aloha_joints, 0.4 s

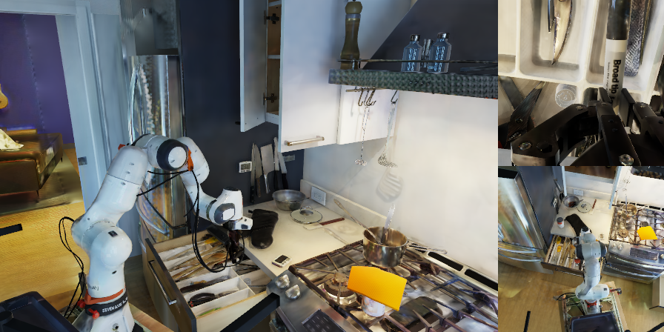R joints -5 30 0 -122 0 153 11, 567 -52 -30, -1 -1 -100, 29 96 -1, 15. Camera -476 -932 842, 76 58 -30, 60 -80 0
[-0.094, 0.518, 0.008, -2.128, -0.003, 2.662, 0.201, 0.18]

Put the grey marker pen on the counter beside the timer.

[-0.177, 0.434, 0.013, -1.992, 0.008, 2.446, 0.088, 0.00]
